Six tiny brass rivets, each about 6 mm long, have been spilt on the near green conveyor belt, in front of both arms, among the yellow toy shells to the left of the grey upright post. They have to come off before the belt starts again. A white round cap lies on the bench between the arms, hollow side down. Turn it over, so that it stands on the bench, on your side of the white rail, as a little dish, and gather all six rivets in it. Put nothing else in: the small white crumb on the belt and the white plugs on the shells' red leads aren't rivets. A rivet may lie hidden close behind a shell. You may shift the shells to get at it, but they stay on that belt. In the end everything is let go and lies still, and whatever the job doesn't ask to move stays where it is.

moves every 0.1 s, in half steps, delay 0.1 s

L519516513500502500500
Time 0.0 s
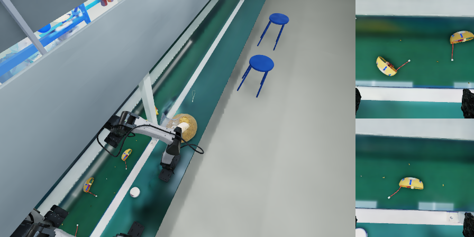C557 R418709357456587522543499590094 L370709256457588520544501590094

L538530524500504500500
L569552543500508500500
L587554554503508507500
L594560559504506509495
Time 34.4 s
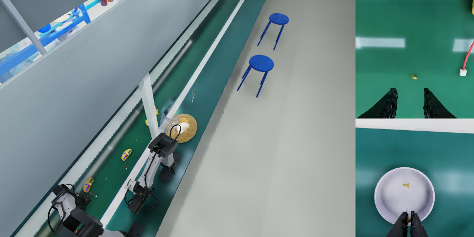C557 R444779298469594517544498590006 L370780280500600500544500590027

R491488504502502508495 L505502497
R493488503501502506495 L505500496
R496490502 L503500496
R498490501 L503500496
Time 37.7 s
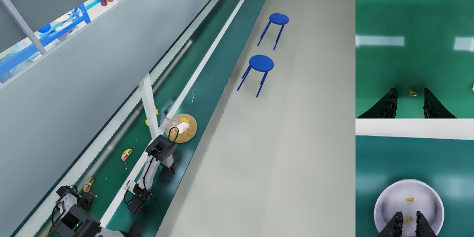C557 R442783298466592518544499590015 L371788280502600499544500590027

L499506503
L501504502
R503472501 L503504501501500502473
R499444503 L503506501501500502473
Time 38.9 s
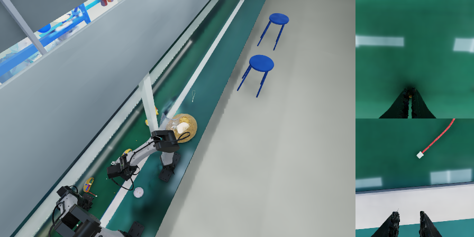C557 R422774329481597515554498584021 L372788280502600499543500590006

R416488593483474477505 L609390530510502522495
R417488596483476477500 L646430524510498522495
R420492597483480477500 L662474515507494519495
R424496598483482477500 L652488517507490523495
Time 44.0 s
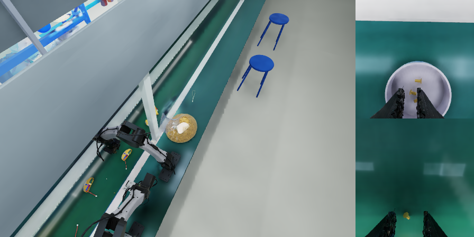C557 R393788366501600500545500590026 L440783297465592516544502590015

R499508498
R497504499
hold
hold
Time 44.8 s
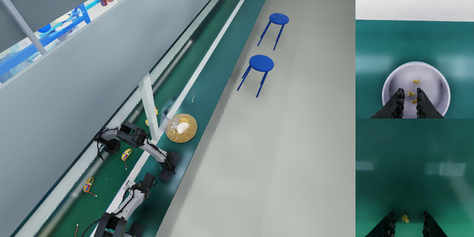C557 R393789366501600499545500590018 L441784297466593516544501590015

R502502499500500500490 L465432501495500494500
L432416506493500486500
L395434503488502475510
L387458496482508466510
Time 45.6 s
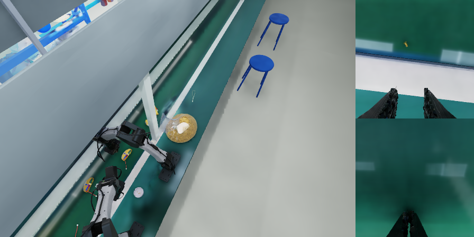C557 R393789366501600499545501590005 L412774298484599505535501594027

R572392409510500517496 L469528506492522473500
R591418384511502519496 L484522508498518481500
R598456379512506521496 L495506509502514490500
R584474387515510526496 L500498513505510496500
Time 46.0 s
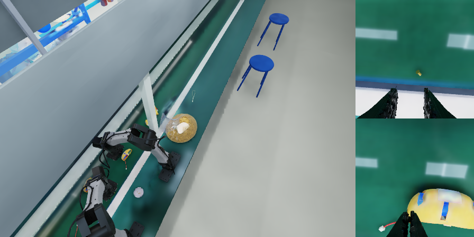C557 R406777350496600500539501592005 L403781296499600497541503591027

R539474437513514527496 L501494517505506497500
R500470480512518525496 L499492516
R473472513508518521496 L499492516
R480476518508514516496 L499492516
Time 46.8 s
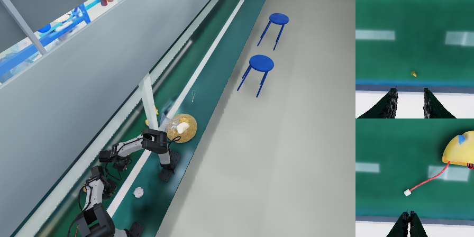C557 R414775337488599506542500591005 L402780298500600499544501590027

R498492505
hold
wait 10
R525500488502500504496
R551500476503500507496
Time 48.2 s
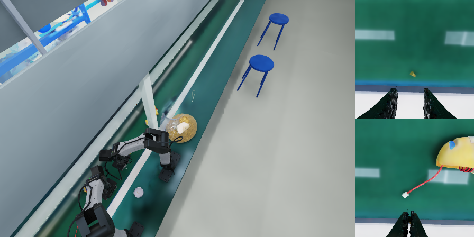C557 R414773338485599507544500590005 L402780298501600499544500590027

R591498455507500514496
R612496438510500517496
R615496419512504521496
R608498414513510523496
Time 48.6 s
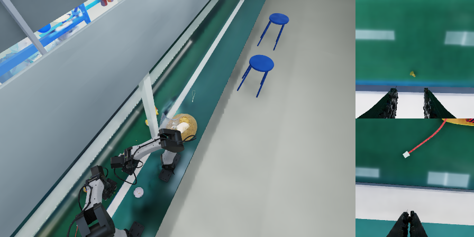C557 R429773330477597509539501592005 L402780298501600499544500590027

R581502400513516518496
R562506393515522513496
R534514407512528507496
R510514413508528507496
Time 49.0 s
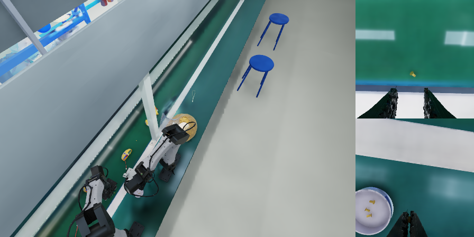C557 R443774309468594511533501594005 L402780298501600499544500590027

R498514439504526509496
R496516453503518507496
R495512471503512505496
R493504481503508505496
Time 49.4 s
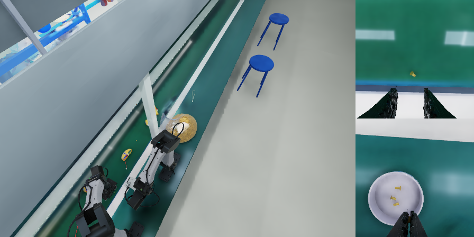C557 R444777300468594516542499591005 L402780298501600499544500590027

R491498486503504505496
R492496488504502505496
R493498490504500505496
R494498492504500505496
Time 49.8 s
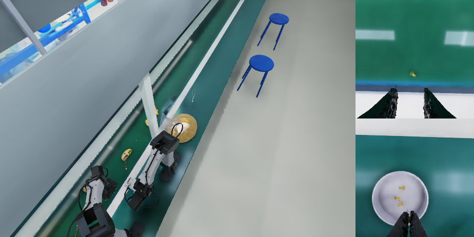C557 R444778299468593516544500590005 L402780298501600499544500590027

R496498495
hold
hold
hold
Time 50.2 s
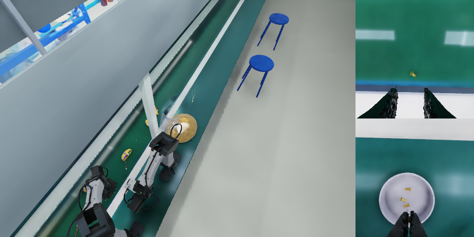C557 R443777298466592517545500590005 L402780298501600499544500590027

R504502503
R504502503
R504502503
R502502504
R504502503
R502502504
R502502504
R504502503
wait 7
R498508505 L501512502
R494516510 L501524502
R491524513503500496496 L501530502
R488528512 L501530502
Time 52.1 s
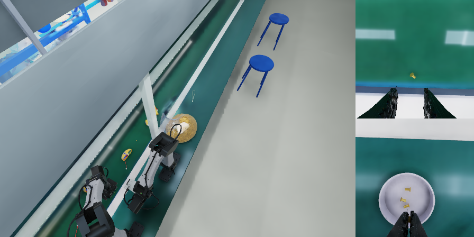C557 R443778298466592518544499590005 L402782298501600499544501590027

R486522507 L502524499
R487520500 L502522499
R489518496 L502524499
R492516497 L503522496
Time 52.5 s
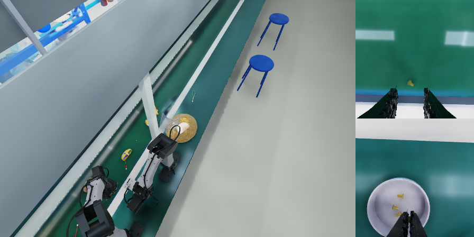C557 R443781300467592520545496589005 L402784299501600499544500590027

R492518497 L505524496
R492518497 L505524496
R492518497 L503522496
R492514497 L503520496
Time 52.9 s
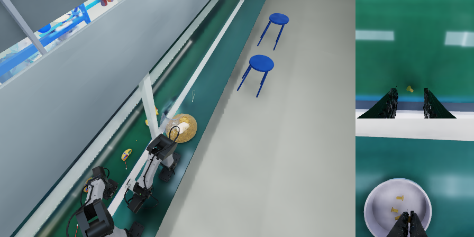C557 R443782300467592520544496590005 L402786299501600499544500590027

R491510495 L503518496
R492508497495500503514 L504516494
R493508499496500502510 L504518494
R493508499496500500507 L504514494
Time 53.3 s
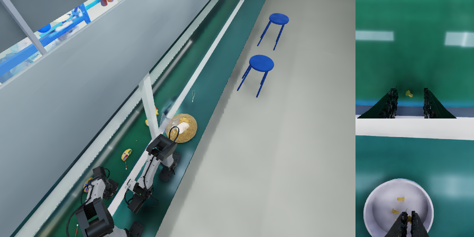C557 R443783300467592520544497590007 L402787299501600499544500590027

R493504499 L504512494
R496504497 L504512494
R501502497 L504510494
R503500496 L505508496
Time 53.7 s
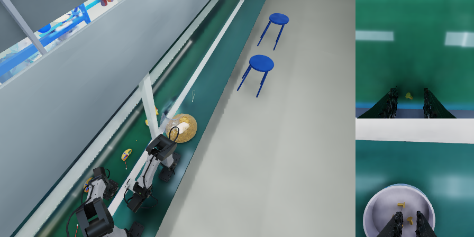C557 R441784300466592519545498589015 L402788299501600499544500590027

L503506496
L503506496
L503506496
L503506496
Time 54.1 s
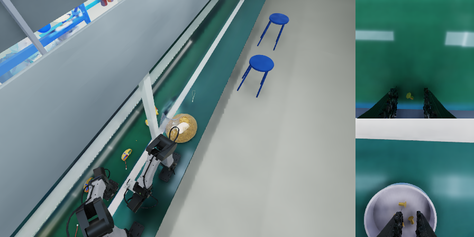C557 R442784300467593518544498590015 L402789299501600499544500590027

L501506497
R499470503 L503506496500500500473
R500440504 L503506496500500500473
R491426551498500496500 L502504495497500499490
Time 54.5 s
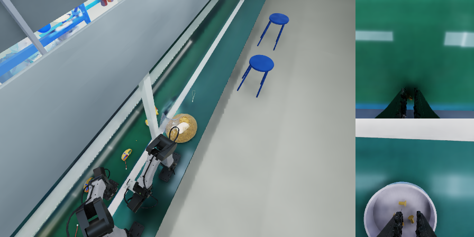C557 R442783300467593518544498590015 L402789299501600500544500590008

R479418596494500492500 L504504494498500501495
R477444643495498485500 L502504495497500499495
R491476664500490476500 L504504494497500499495
R502502660501482469507 L504478494
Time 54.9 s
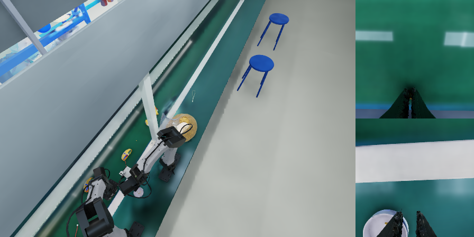C557 R435772315468594514552505585015 L402789299501600500544500590005

R499506648495476467507 L504452494
R492502638490472469508 L528416494502500508495
R485498633485468474500 L549382497509500518495
R472492628483466477505 L590394495516500530495
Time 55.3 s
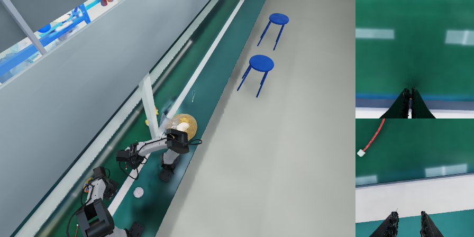C557 R434774345484598513556498582023 L405784299500600500545500589005

R462486631483468482500 L615428486515496537495
R458488632483470484500 L631476469512490541495
R464494634483472484500 L624496468512484543495
R471510613485476487500 L594502478518478542495
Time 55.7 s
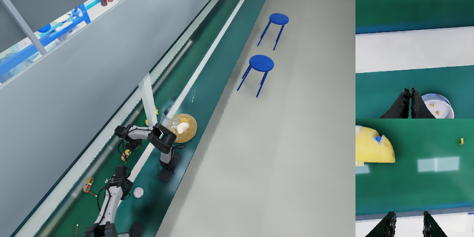C557 R429774370495600506552498585026 L427774299486599509553500585005

R480524593488480488500 L568500490523474540495
R488530554489484492500 L536504496521474530495
R488530535492488497500 L518510500517476521495
R490514516494490501500 L498508501511482515495
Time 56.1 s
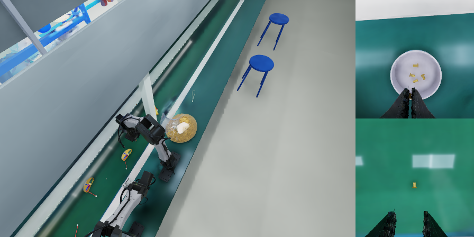C557 R427780386502600501547498588026 L443777296471595514550502586005

R485500511498494505500 L490500502510486511495
R480494509499496507500 L487494506509492509495
R480492509499498507500 L489494505506496508495
R480492509499500507500 L489494505506498508495
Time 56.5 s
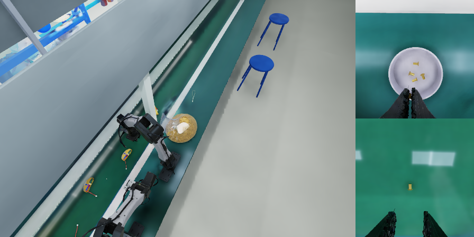C557 R428781386504600499544499590026 L444778296469594514545502589005

R480492509501500506500 L488494503504498509495
R483496506 L490496502503498507495
R492500502 L494498501
R496502500
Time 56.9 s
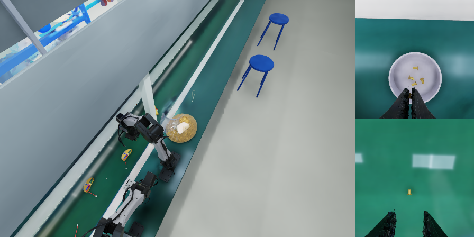C557 R426780387502600499544500590026 L442777297466593515544501590005

hold
hold
hold
R496510502 L497508504
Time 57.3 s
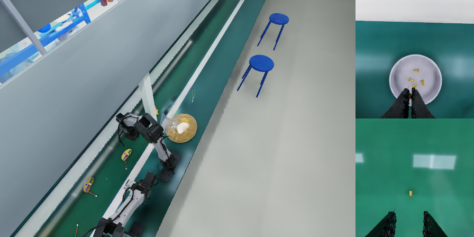C557 R425781387501600499544500590026 L442777297465592516544501590005

R496522502 L493514508
R496532502 L490520511
R498534501 L489520514
R503530496 L487516515
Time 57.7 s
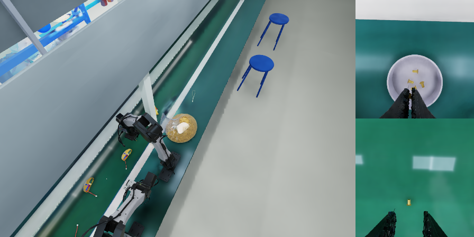C557 R424783388500600500544500590026 L442779297465592515543502590005

R507526492 L491514513
R510524489 L494514510
R514526487 L494516507
R514528487 L495518504
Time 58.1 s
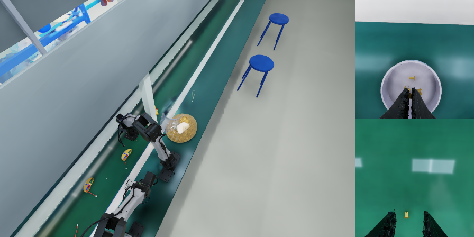C557 R423785390499600501544500590026 L441781298465592516543501590005

R516526486 L495514504
R514522487 L494508505
R516520486 L494502505500502500514
R516518486 L494500505500502500509
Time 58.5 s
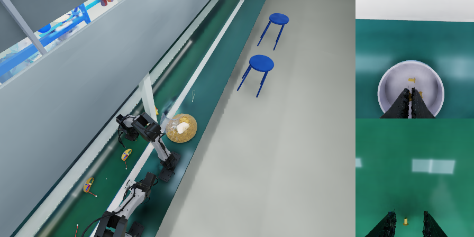C557 R423787390499600501544500590026 L441783298465592516544501590006

R516518486 L495500503500502500506
R516516486 L495500503
R516516483 L494500501
R516514483 L496500502
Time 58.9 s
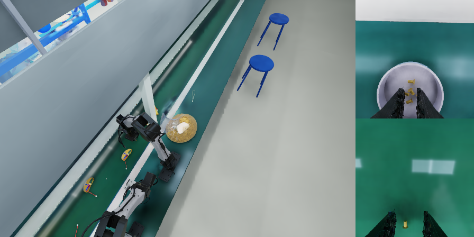C557 R423788390499600501544500590026 L441784299465592516544501590014

R516514483
R515510489
R506504495
R505502496
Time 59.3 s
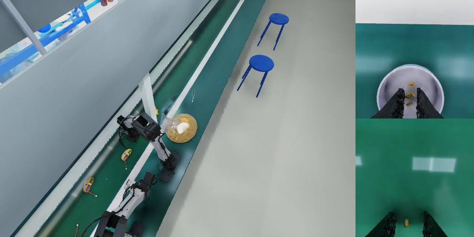C557 R424789389500600500544500590026 L441784299465592516545501590014

R505504496
R506504495498500501473 L500470500
R505504496498500501473 L500442500
R506504495499500498490 L473410475
R507498497 L447386454
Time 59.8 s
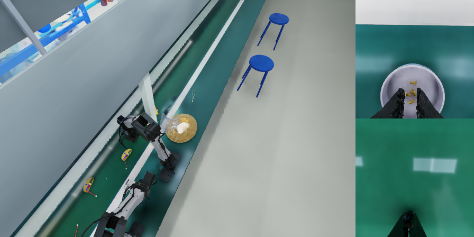C557 R424789388500600499544501590004 L440781299465592516545501590014

R507498497 L412402417497500499507
R507498497 L396432392489502501507
R507470497 L391464372483506501517
R507444497 L398480367479512499513
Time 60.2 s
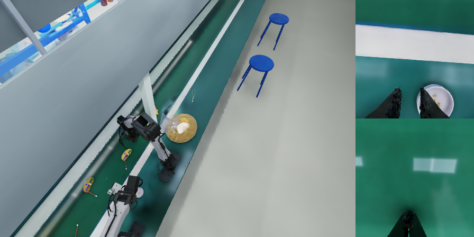C557 R424789388500600499544501590004 L425765290463591521539494592023

R513408467501500502497 L406480376483518497518
R514376445506500508497 L411478385487522495512
R517388406509502515497 L429482405488528493512
R530428367508502516497 L446486428489532492506
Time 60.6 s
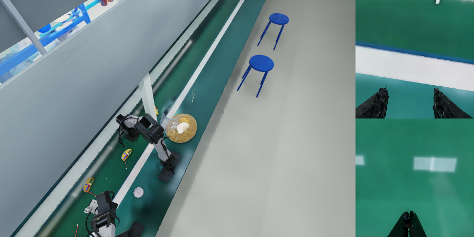C557 R425779384497600501543500590004 L404760269460590514530499595045

R546474344503504512497 L471490461495538489500
R542486350504508514497 L482486484501536493500
R527482361509512520497 L493482508506532495500
R518480370513516527497 L499480522508526498500
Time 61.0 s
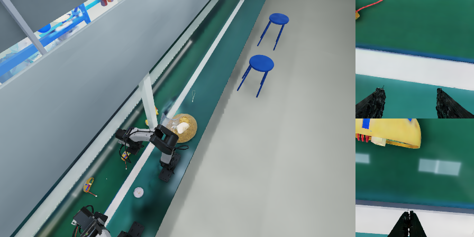C557 R432775358492600502538501593004 L396760256464593510535504593049

R516480375514520529497 L502480528511518499500
R516482380515524528497 L501478526512512501500
R512482384514526531497 L500478524512508501500
R512484384514530531497 L498478523512508501500
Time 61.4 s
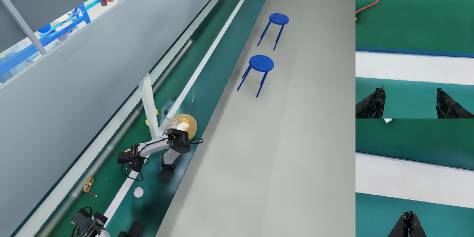C557 R438774332484599505532500595004 L396760257465593511542504591049

R511484387514532533497 L498482519509504500500
R508486386513534536497 L500488513506502499500
R495490396507534534497 L503496507
R481488403501532535497
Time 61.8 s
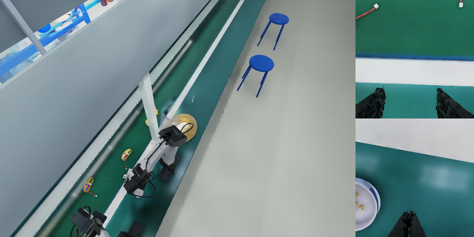C557 R446777311478596514531494595004 L396758259465592516544501590049

R473490429497530530497
R474494444495524527497
R475488465495518522497
R474480477494512520497
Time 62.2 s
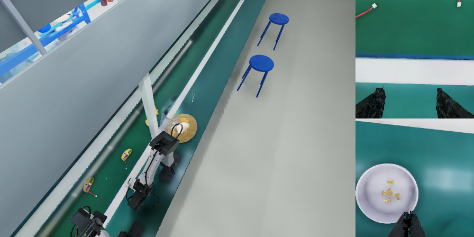C557 R447780301473595518540494591004 L396758259465592517544500590049

R471474485496508520497
R471474485498506519497
R473474486497504517497
R473474486497502517497
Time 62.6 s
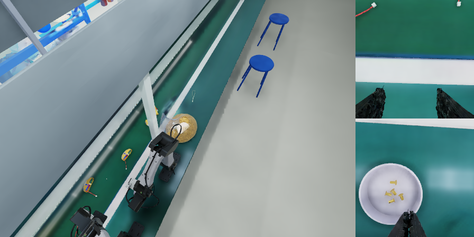C557 R446780300472594518544496590004 L396758259465592517544500590049

R480480490500502513497
R487486495500500509497
R493492499
R496496502
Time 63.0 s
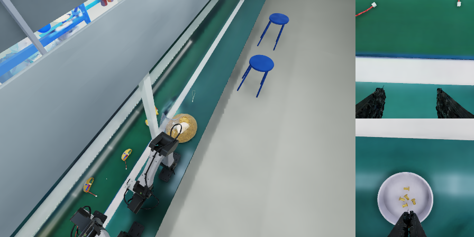C557 R443777298466593518544499590004 L396758259465592517544500590049

hold
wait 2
R491508500
R483516497
R476522496
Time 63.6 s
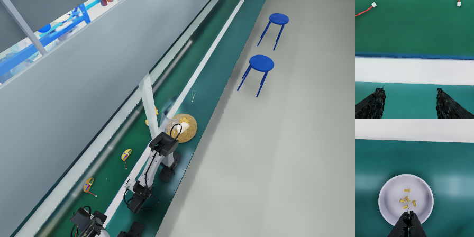C557 R443777298466592518544499590004 L396758259465592517544500590049

R471530498
R478534499
R488532499
R496530500
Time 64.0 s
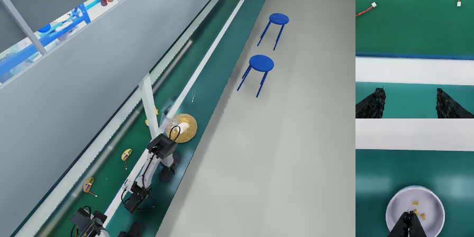C557 R439779297465592517545501589004 L396758259465592517544500590049

R500532504
R504530509504498494497
R507528514506500493497
R508524516506500493514
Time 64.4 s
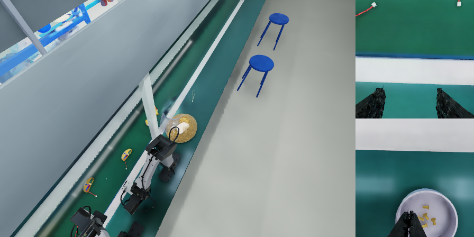C557 R438781295463592515544503590004 L396758259465592517544500590049

R509524515506500493511
R510524517506500493508
R510524517506500493500
R509520515506500493500
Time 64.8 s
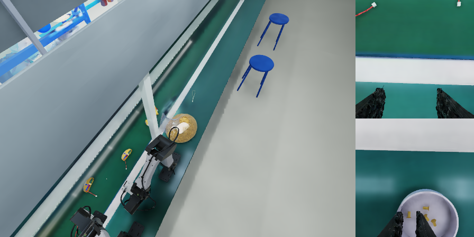C557 R438782296464592516545502589014 L396758259465592517544500590049

R505512506
R504474500
R507442497
R516412492499498498511
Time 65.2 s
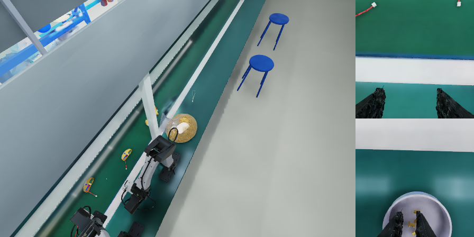C557 R438783298465592518545499589014 L396758259465592517544500590049

R524388486497498499511
R537384489499500498531
R551392496503502496525
R544424508506504495514
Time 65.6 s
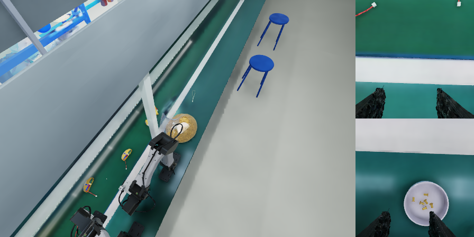C557 R439769294464592515543503590042 L396758259465592517544500590049

R533452518506504495500
R523472520505504496500
R518476514
R513476509
